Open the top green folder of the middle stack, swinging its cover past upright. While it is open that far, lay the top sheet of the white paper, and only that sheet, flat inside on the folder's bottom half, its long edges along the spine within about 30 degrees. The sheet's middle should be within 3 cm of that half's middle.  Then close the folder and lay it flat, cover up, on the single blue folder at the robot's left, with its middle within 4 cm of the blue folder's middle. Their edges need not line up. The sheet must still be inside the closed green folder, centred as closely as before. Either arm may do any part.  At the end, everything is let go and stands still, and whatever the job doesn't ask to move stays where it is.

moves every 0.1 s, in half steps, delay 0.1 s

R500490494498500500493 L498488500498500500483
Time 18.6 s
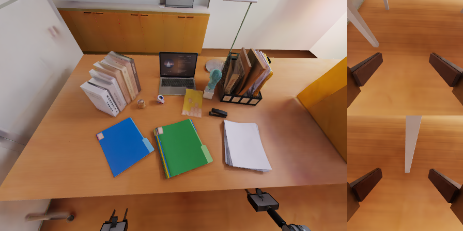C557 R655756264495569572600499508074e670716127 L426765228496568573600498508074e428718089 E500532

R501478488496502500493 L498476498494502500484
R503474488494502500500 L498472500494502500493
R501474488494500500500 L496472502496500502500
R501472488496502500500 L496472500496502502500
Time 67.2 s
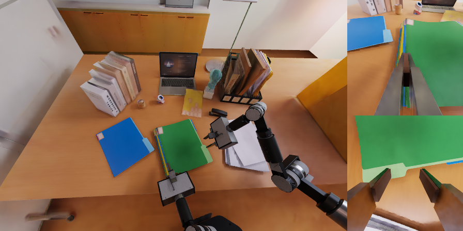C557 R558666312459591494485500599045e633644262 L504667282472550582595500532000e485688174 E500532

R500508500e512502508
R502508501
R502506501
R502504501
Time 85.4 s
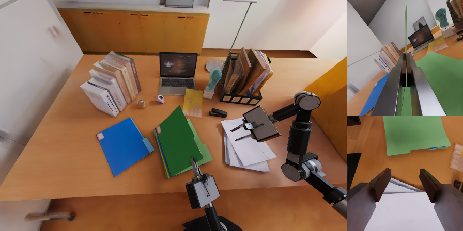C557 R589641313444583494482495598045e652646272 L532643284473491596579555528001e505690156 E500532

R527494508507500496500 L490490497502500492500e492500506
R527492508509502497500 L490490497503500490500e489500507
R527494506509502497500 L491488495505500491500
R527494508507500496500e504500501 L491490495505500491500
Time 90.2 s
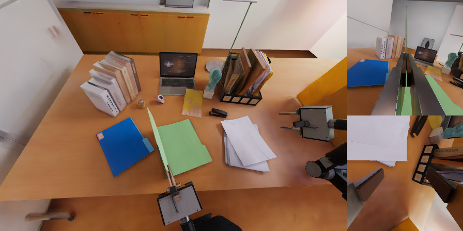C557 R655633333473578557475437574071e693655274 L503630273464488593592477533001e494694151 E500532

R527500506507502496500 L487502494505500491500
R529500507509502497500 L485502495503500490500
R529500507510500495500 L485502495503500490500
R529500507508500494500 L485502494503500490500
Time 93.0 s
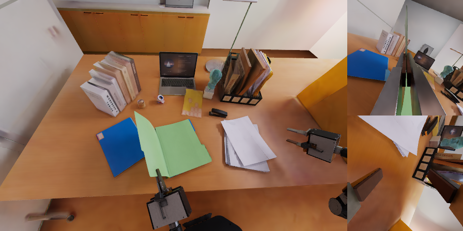C557 R673653320459560568463420548072e723681232 L493632269461489592583453530001e489695146 E500532

R503520484502494501500e523506457
R505520483502494501500
R503520482501494502500
R503522482502494501500
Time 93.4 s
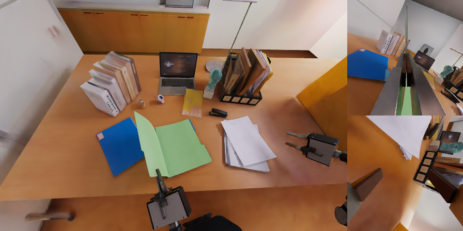C557 R674658316455559567462419545072e726683222 L493632269461489592583453529001e489695146 E500532

R503524482504494501500
R504524480503494503500
R504524480501494502500
R501522482502494501500e517500457
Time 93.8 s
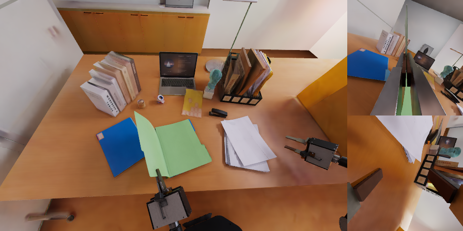C557 R674662313451556567461417541072e727685212 L493632269461489592583453529001e489695146 E500532

R503520484502494501500e518498461
R499518481501494502500
R494514477503494505500
R491512474504494507500
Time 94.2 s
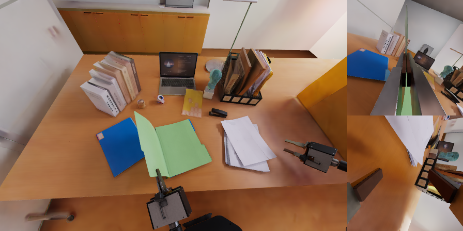C557 R674666309447554565461416537072e728686203 L493633269461489592583453530001e489695146 E500532

R491512474504496507500
R493514475505496506500
R494512479505496506500
R489506480504496507500
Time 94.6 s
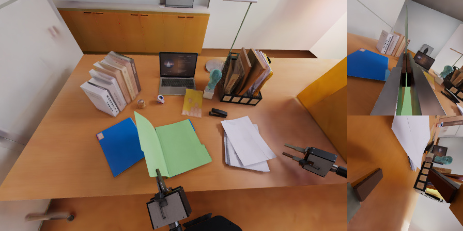C557 R672668304442548566464413532072e726687193 L493633269461489592583453530001e489695146 E500532

R485502479504496507500e497498460
R487502480504498507500e499498460
R489502480503498505500
R488500484503498505500
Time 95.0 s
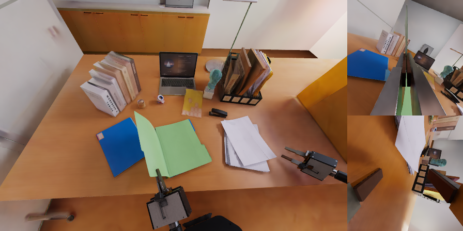C557 R669668300438543566468410529072e725688185 L493633269461489592583453529001e489695146 E500532

R489500486505498506500
R493500489
R493500489501500504500
R493498489
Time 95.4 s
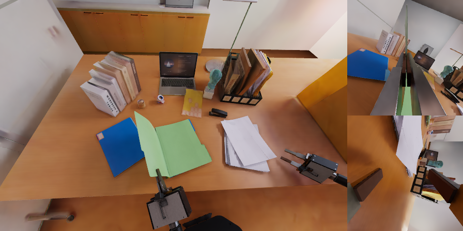C557 R667668297436539566471408527072e723688180 L493633269461489592583453529001e489695146 E500532

R493500489503498503500
R494500492503498505500e504494478
R496502493e506494481
R496502493501500502500
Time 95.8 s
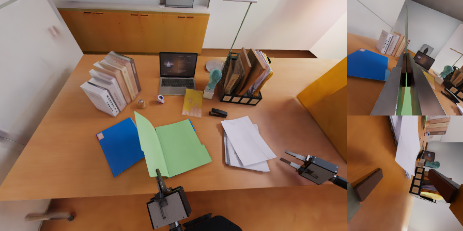C557 R666668296435537566473407525072e722687176 L493633269461489592583453529001e489695146 E500532

R494498492
R496500493
R497500495501498502500
R497500497
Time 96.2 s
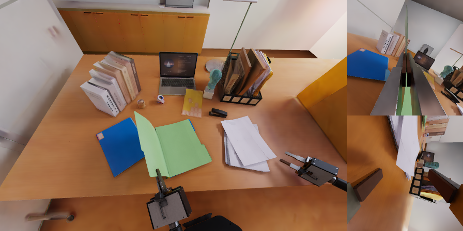C557 R665668294434535566474406523072e721687174 L493633269461489592583453529001e489695146 E500532

R497500497
R497498495501500502500e508494488
R497500495e508494486
R497502495
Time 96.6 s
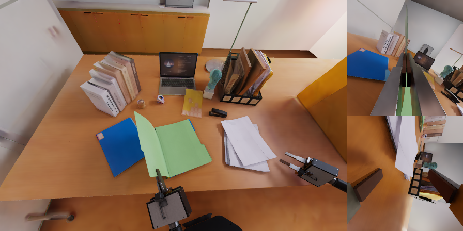C557 R665667293433533566476406523072e721687172 L493633269461489592583453530001e489695146 E500532

R497500497
R497500497501500502500
R497500495
R497500495
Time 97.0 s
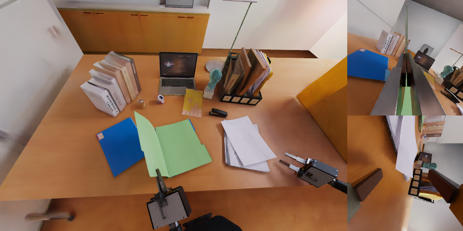C557 R664668293433532567477405522072e721687171 L493633269461489592583453530001e489695146 E500532

R497498497502498501500
R497498497e509494490
Re509494492
hold
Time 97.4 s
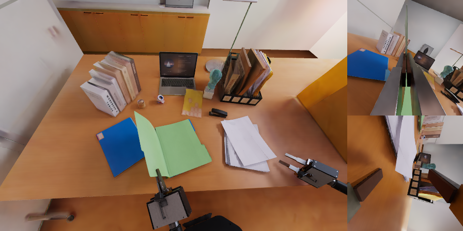C557 R663667292432531566477405521072e721686170 L493633269461489592583453530001e489695146 E500532

hold
hold
R496508507499502502500
R490514514
R491508508
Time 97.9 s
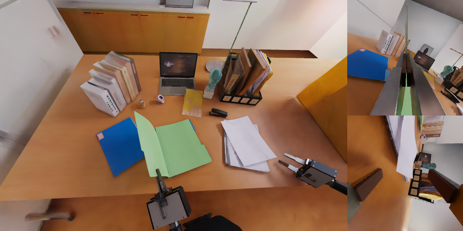C557 R662669293432531567478405522072e720687170 L493633269461489592583453529001e489695146 E500532

R493506508500502500500
R492508514
R490508512
R491504510
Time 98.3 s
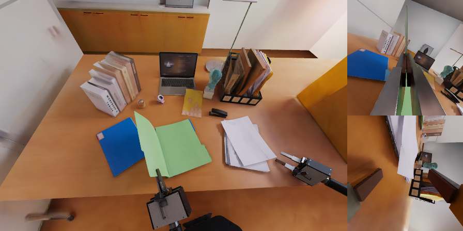C557 R661671295433531567478405522072e718688172 L493632269461489592583453530001e489695146 E500532

R491500510
R491498510
R491500510
R491500508
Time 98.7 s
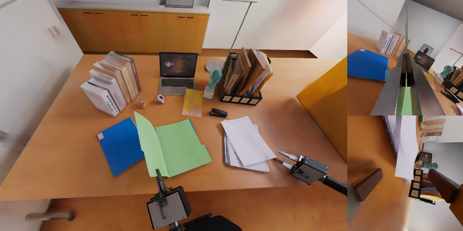C557 R659671297433531567478405522072e717689174 L493632269461489592583453530001e489695146 E500532

R492500506e505498504
R494500507e507498504
R494500507
R494498507
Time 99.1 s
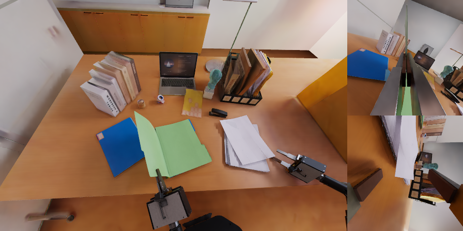C557 R657671299433531567478405522072e717689175 L493632269461489592583453529001e489695146 E500532

R494498505
R497500503
R497500503
R497500503
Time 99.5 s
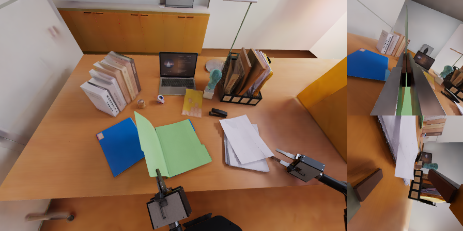C557 R656671300433531567478405522072e717689177 L493633269461489592583453529001e489695146 E500532

R497500503
R496500505
R496500505
R497500503e509496498
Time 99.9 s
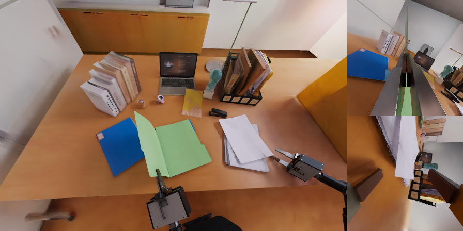C557 R656671300433531567478405522072e717690178 L493632269461489592583453529001e489695146 E500532

R497500503e511496499
R497500503
R497500503
R495500503
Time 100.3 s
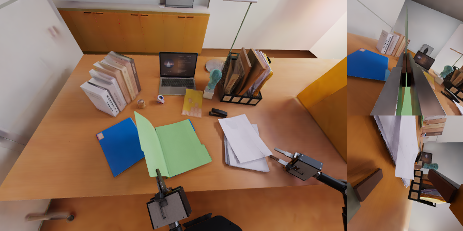C557 R655671301433531567478405522072e718689178 L493632269461489592583453529001e489695146 E500532

R495500503
hold
R499498502499502502460
R500498500499502502460
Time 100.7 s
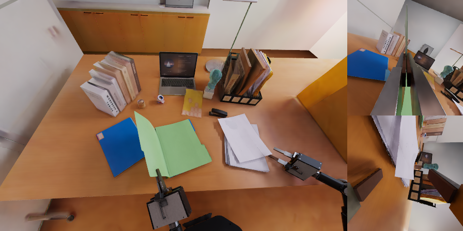C557 R654671301433531568478405522062e717690179 L493633269461489592583453529001e489695146 E500532

R500500500500500500463e507496498
R500500500500500500478
R500500500500500500491
hold
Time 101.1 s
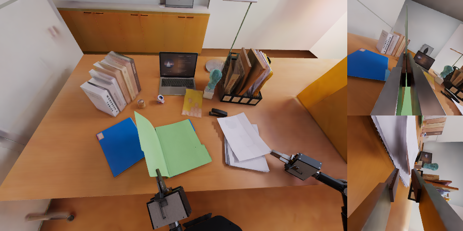C557 R654671302433531568479405522017e718689179 L493632269461489592583453529001e489695146 E500532

hold
hold
hold
R500500500500500500484
R500500500500500500484
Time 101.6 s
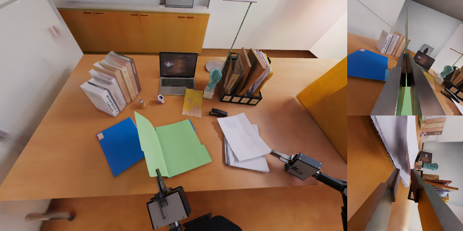C557 R654671302433531568479405522001e718689179 L493632269461489592583453529001e489695146 E500532

hold
hold
hold
hold
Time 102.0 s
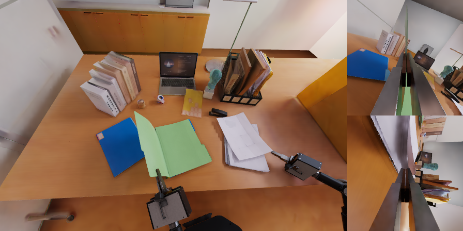C557 R654671302433531568479405522000e718689179 L493632269461489592583453529001e489695146 E500532

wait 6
R506500508
R513500514
R516500517
R516502517
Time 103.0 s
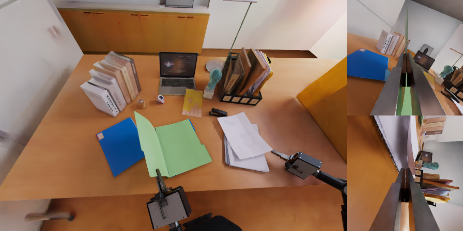C557 R656671304433531568479405522000e719689181 L493632269461489592583453529001e489695146 E500532

R514502517
R514500517
R514500517
R514500517
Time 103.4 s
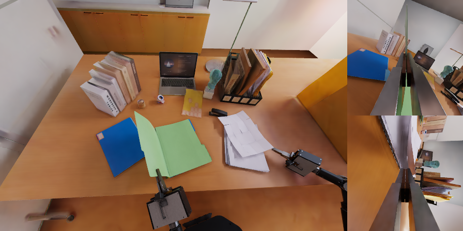C557 R659672307433531568479405522000e720689183 L493633269461489592583453529001e489695146 E500532

R509500511
R508500507
R513500506
R513500506
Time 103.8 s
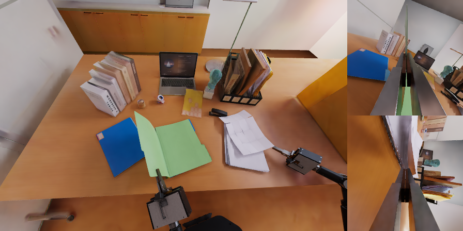C557 R661672309433531568479405522000e721689185 L493633269461489592583453529001e489695146 E500532

R511500499
R508498494
R506498493
R506500493
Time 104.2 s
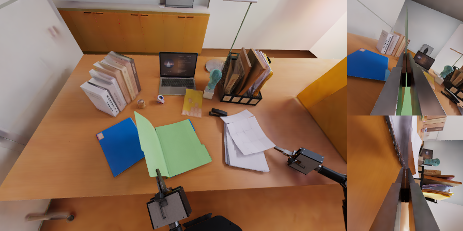C557 R663672309433531568479405522000e723688184 L493633269461489592583453529001e489695146 E500532

R506500493
R506498495e513494491
R504498495e515494492
R504500495
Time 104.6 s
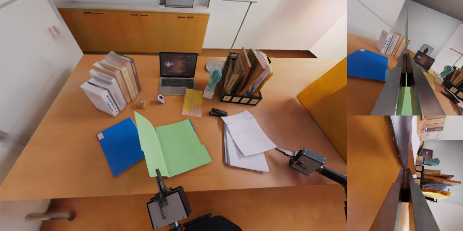C557 R665672307433531568479405522000e724688182 L493633269461489592583453529001e489695146 E500532

R504500495
R497492497500514500540
R490484497500528500540
R492490498500518500540
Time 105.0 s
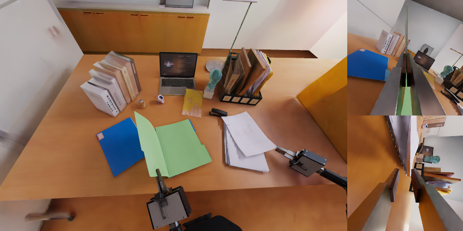C557 R664670307441531574481405525040e722688180 L493633269461489592583453529001e489695146 E500532

R496496499500504500534
R500498500500500500522
R500500500502500501505
hold
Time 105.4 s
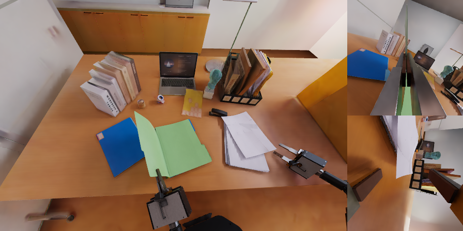C557 R664670307442530576481405524074e719689178 L493633269461489592583453529001e489695146 E500532

hold
hold
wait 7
R502508499500504500500
R506516500498508499500
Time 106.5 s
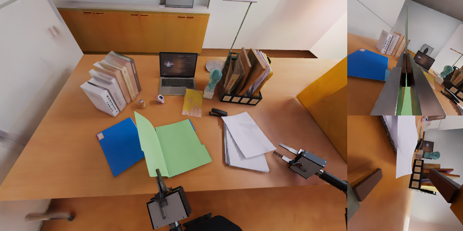C557 R664670307443530576482405524074e718689177 L493633269461489592583453530001e489695146 E500532

R504512499
R496502505
R490500512
R490498512
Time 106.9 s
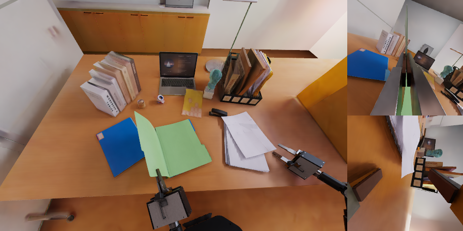C557 R664672307445531577482405526074e716689176 L493633269461489592583453529001e489695146 E500532

R492498512
R492500512
R493500510
R495498509
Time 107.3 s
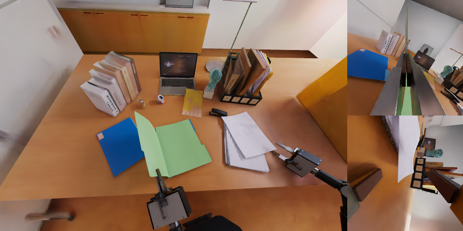C557 R662672310445531577482405526074e715690179 L493633269461489592583453529001e489695146 E500532

R496498507
R494500507
R494500507
R496498507e508498507
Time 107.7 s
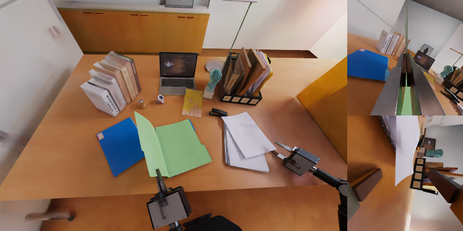C557 R661672312445531577482405526074e714691181 L493633269461489592583453529001e489695146 E500532

R496498505e509498505
R496500505
R499500504
R499498504
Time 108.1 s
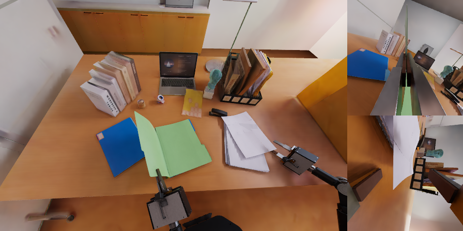C557 R660672312445531577482405526074e714691182 L493633269461489592583453529001e489695146 E500532

R497500503
R497500503
R498498506
R498498506
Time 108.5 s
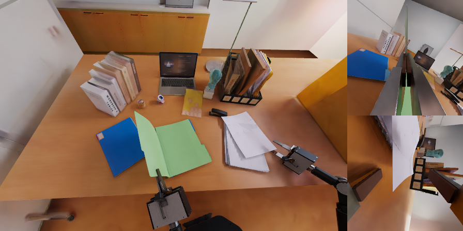C557 R660672313445531577482405526074e714691183 L493633269461489592583453529001e489695146 E500532

R497500503
R497500503
R497500503
R497500503
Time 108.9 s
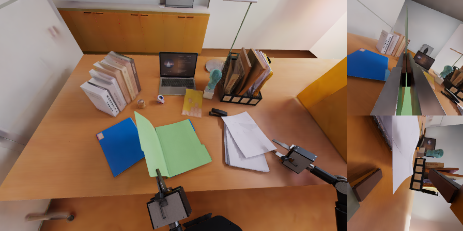C557 R659672314445531577482405526074e713691184 L493633269461489592583453529001e489695146 E500532

R498498506
R499498504500500500460
R500500500502500501460
R500500500500500500462
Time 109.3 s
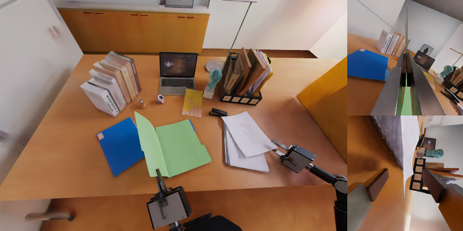C557 R659672315445531578482405525046e713692185 L493633269461489592583453529001e489695146 E500532

R500500500500500500476
R500498500502500501490
R500500500
hold
